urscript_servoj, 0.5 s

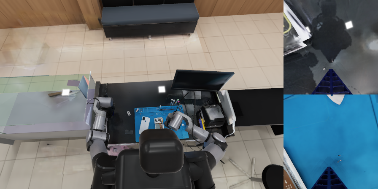R joints -31 -49 43 -114 -44 89 -14, 295 -215 23, 13 -5 -99, -34 -94 0, 1. L joints -46 31 -9 -58 36 93 13, 439 292 21, 0 0 -100, 94 -35 0, 1. Camera 30 36 1225, 45 -1 -89, -5 -100 -1
servoj([-0.5359, -0.8623, 0.7517, -1.9966, -0.7708, 1.5577, -0.2471]) # right
rq_move(253) # right
servoj([-0.7992, 0.5329, -0.1636, -1.0160, 0.6295, 1.6190, 0.2331]) # left
rq_move(253) # left

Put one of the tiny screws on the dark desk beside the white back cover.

servoj([-0.4460, -1.0420, 0.7499, -2.0693, -0.4822, 1.2102, -0.4267]) # right
rq_move(255) # right
servoj([-0.7623, 0.5032, -0.2941, -1.3488, 0.6870, 1.7816, 0.2123]) # left
rq_move(255) # left
